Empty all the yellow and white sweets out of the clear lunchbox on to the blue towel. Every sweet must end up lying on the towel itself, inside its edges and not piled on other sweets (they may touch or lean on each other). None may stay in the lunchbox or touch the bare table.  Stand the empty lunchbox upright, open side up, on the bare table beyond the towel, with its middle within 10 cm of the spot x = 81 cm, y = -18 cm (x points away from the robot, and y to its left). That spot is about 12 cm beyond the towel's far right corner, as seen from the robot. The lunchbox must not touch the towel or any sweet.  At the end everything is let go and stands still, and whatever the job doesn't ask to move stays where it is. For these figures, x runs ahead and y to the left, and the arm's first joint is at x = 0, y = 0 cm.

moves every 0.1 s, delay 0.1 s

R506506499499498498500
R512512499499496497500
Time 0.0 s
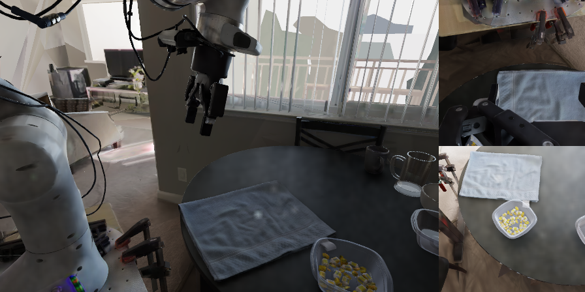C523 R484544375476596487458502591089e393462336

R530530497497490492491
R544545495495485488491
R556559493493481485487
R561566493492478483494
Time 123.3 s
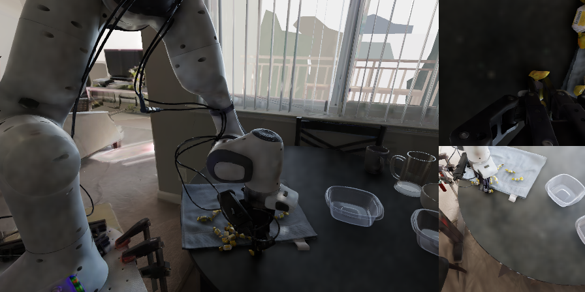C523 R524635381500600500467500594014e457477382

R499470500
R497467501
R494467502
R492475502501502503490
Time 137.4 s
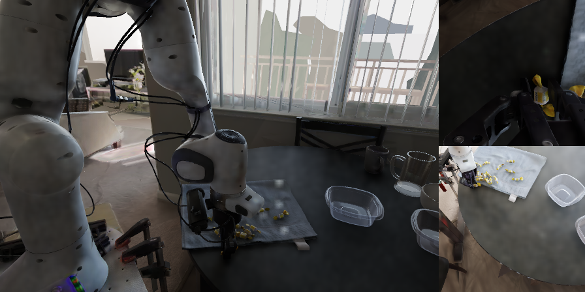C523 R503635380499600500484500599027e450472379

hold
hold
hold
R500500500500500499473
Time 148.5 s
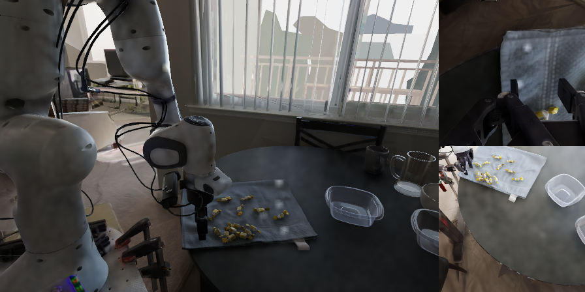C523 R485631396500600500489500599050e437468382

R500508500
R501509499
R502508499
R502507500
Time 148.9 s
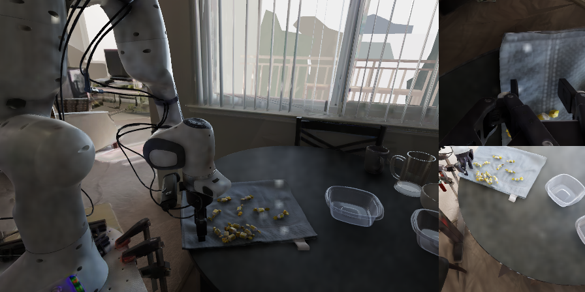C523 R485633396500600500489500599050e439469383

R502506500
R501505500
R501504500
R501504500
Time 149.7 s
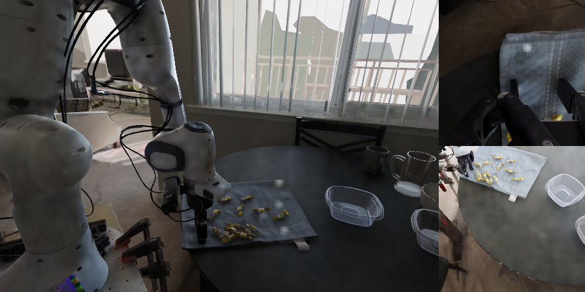C523 R485635396500600500489500599050e441470385

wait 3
R501500498
R502500496500499500500
R506500491500497500500
R510501486500495500500
R514501479500493500500
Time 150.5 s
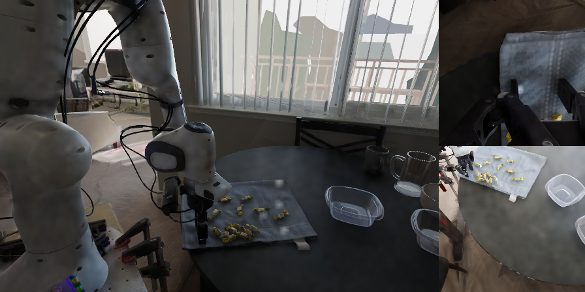C523 R486635394500600500486500599050e443470383

R516501475500493500500
R517501474500492500500
R517502475500492500500
R518504476500491501500
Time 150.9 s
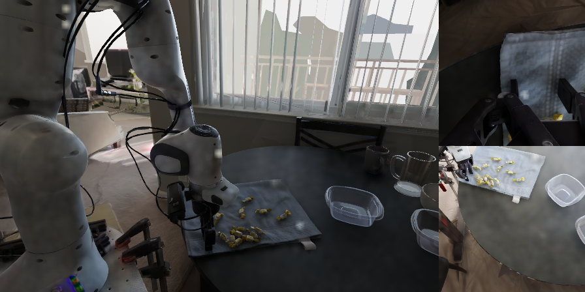C523 R491635386501600500479500598050e446471381

R518506477500491501500
R519507479500490501500
R519508479499490501500
R517508480499491502500
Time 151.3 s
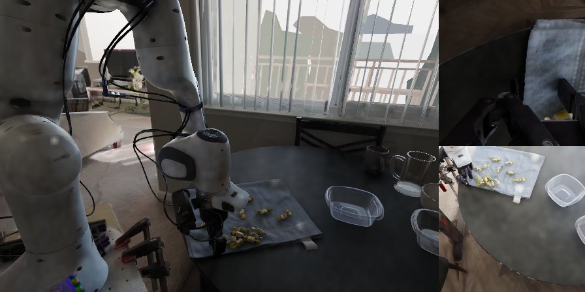C523 R497635381502600501472500596050e449471379

R515508482499492502500
R512507483499493503500
R508507486499494503500
R506507487499495503500
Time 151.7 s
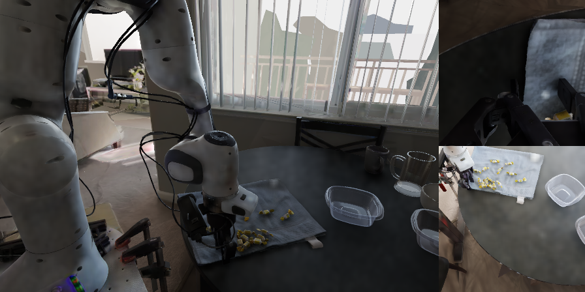C523 R501635377503600501466500594050e451472377

R504507488499496503500
R504507488499496503500
R505507488500496503500
R504506489500496504500
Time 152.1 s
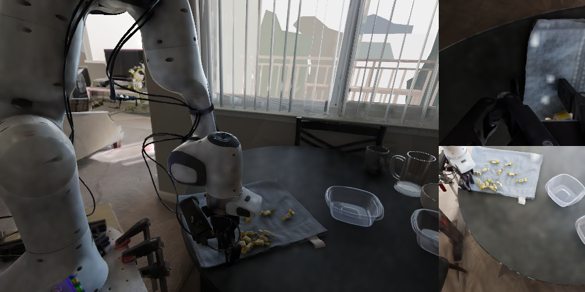C523 R503635376503600500463501593050e452472376

R503506489500497504500
R503506490499497504500
R501506492499497503500
R500506494499498503500
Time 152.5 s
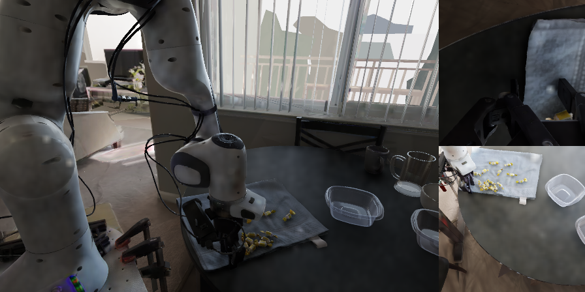C523 R505635374503600500461501592050e453472376

R498506495500498503500
R498506495500498503500
R500500500500500500500
hold
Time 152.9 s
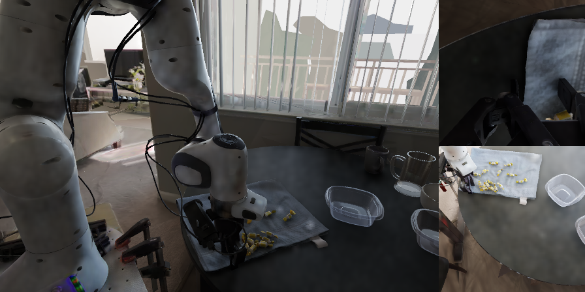C523 R505635373503600500461501592050e453472376

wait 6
R500492500
R500484500
R503467511
R503452522
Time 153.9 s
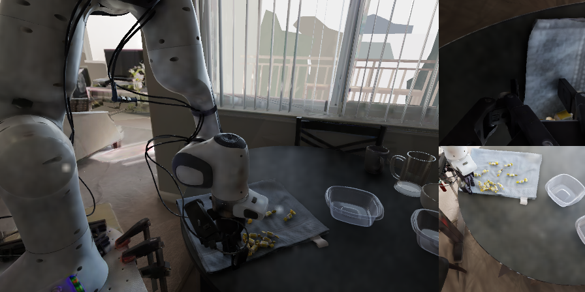C523 R507633372503600498460503592050e451471376

R507456549502501502486
R507468571504501503486
R510482581504501504480
R518492581502501504490
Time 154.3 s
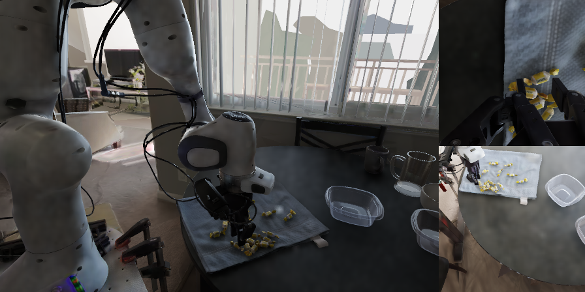C523 R512623392503600501460501592031e444469378

R519510561500501503489
R516526543498501503500
R510532522498501503500
R505531509498502503500
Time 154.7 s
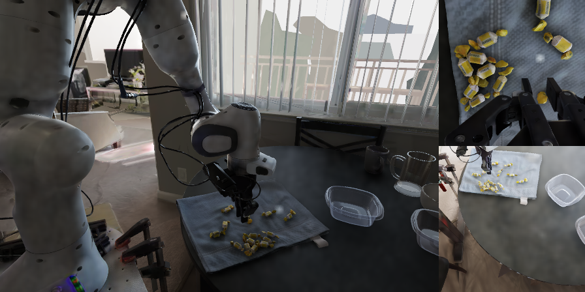C523 R516626404502600500459501591025e445472384

R505520504
R505509503
R505501504
R503497505
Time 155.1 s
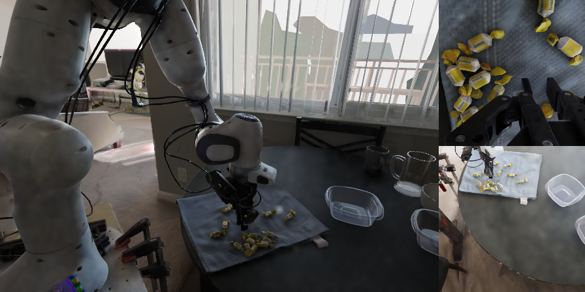C523 R517632404500600497461502592025e448477390

R502496506
R501496505
R500497505
R499497503
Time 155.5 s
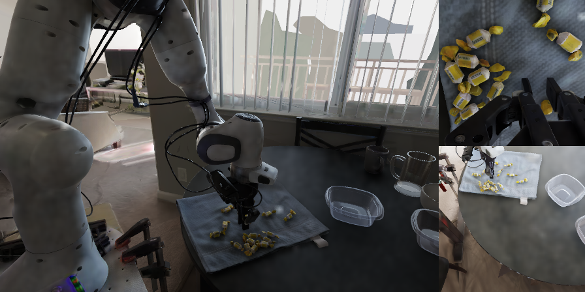C523 R517632405501600499461501592025e449477390

R498498502
R498498501
R498498500
R498498500
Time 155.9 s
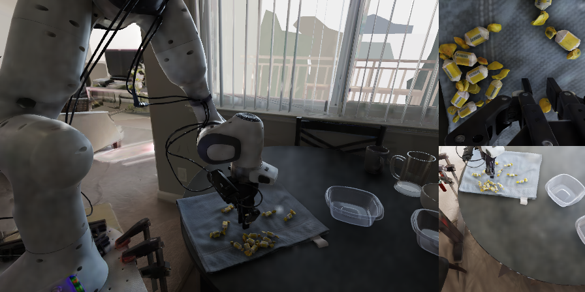C523 R517632405500600499461501592025e449477390

R499498500
R499498500
R499498500
hold
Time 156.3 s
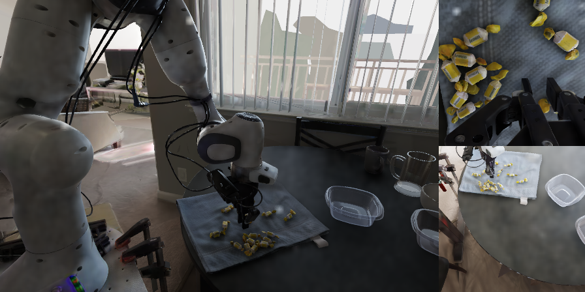C523 R517632406500600499461500592025e448477390

hold
hold
hold
hold
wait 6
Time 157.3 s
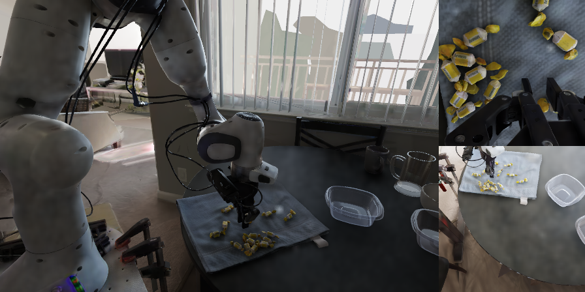C523 R517631405500600500461500592025e448476389

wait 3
R500502501
R500504501
R500506501
R500508502
R500509502
R501510501
R502510500
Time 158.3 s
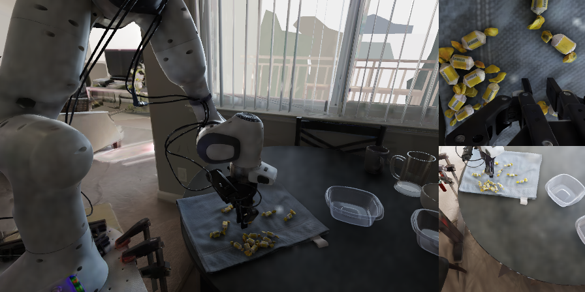C523 R516632406499600500461499592025e449476389

R503511500
R504511500
R504512500
R505512500
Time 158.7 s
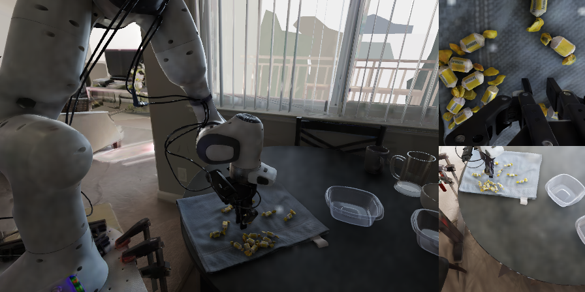C523 R515633406498600500461499592025e449477389

R505512501
R506511501
R507510501
R507509501
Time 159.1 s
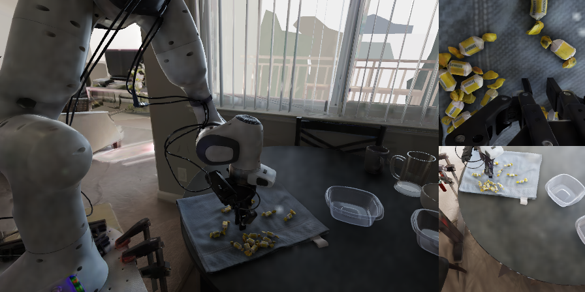C523 R515633406498600500461499592025e449477390

R508509501
R507508501
R506507501
R500500500500500500500
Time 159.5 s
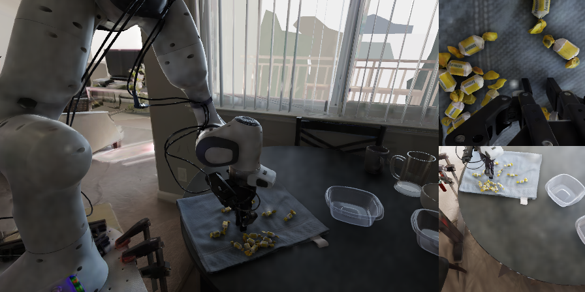C523 R516634406499600500461500592025e450478390

R500500500
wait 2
R501500499
R502500498
R504500495
R506501492500499500500
R508501490500498500500
R508502489
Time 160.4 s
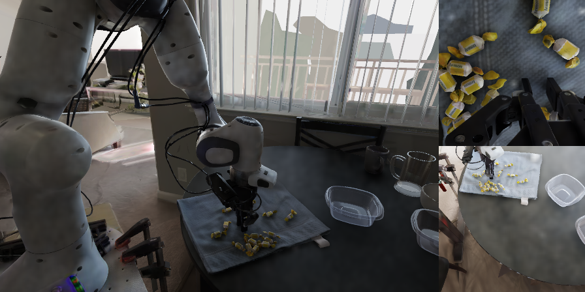C523 R517634404499600500460500592025e451478390

R507502491
R506503493500498500500
R506504494
R505504495
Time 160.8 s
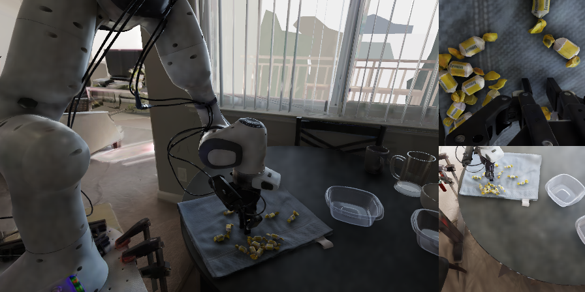C523 R519634402500600501458499591025e452478389

R505504495
R505504495
R504504496
R503505497
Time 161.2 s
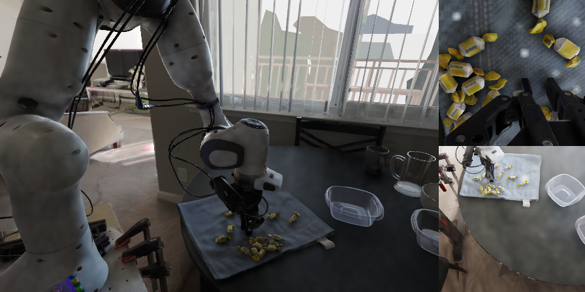C523 R520634401500600501458499591025e452478388

R502505498
R502505498
R500500500
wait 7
R500492500
R500484500
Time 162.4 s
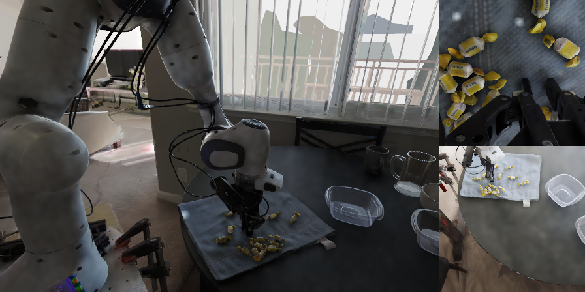C523 R520634400500600501458499591025e452478388

R503463500500500501506
R504443501500501502506
R516428504500501506533
R526420507500502509528
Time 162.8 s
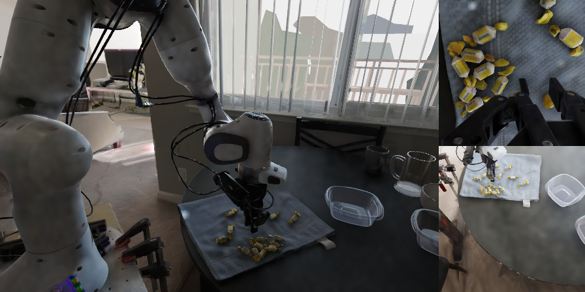C523 R525622400499600497456502590039e448474386

R532425506499502510540
R536433504498502510538
R527451502497501508536
R519467501497501507527
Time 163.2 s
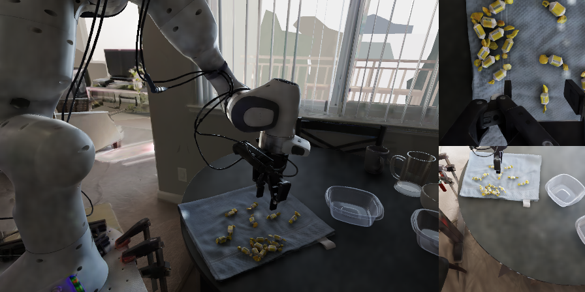C523 R535605402492600498457499590072e446471381

R509482498497501505517
R503492496497501504508
R500497495497501503500
R499498495497501502500
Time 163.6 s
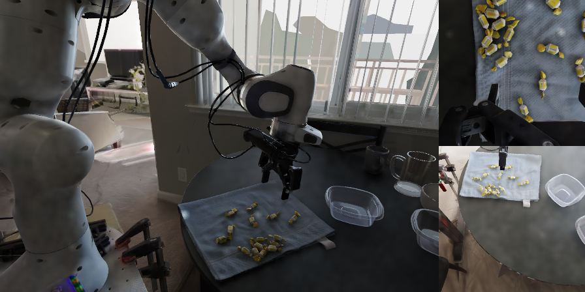C523 R538601403489599497457498590089e447471381

R499497495498502502500
R498496496498502502500
R499496497
R499497498
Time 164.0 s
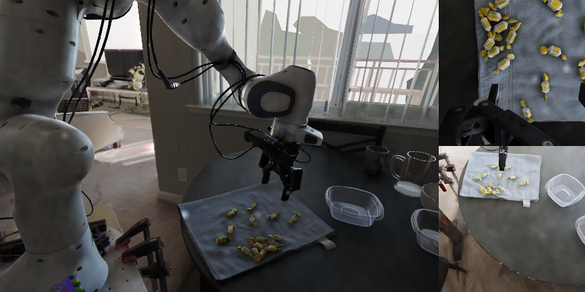C523 R537601401488599495458500591089e447471381

R499498500
R498499501
R498499502
R498499502
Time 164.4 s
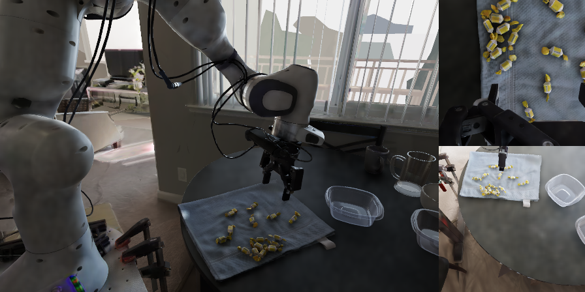C523 R538601401487599494458500591089e447471381

R499499501
hold
hold
hold
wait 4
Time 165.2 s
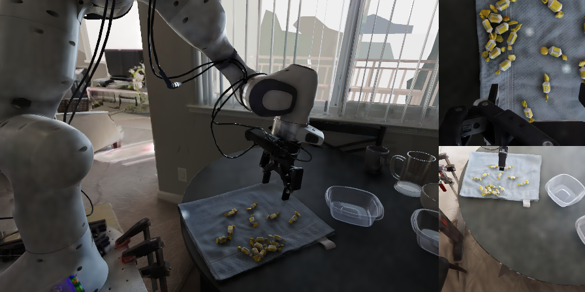C523 R538600401488599495458500591089e447471381

hold
hold
hold
hold
